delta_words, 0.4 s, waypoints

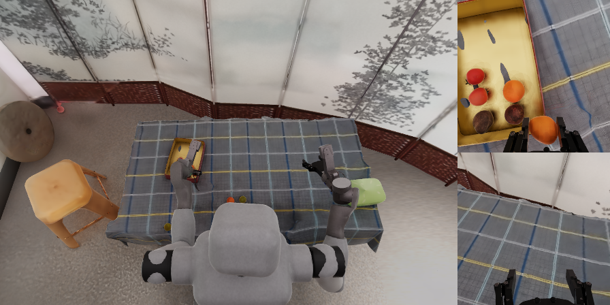R 374 1138 582, -18 57 80, 97 -4 25, 70. L -179 1306 601, 12 92 37, 95 -1 -30, 37. Camera 1397, -1 88 48, 100 1 0

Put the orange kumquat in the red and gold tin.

L left 30 down 8 away 88 tipnear 3 ccw 9 tipleft 1 close 7
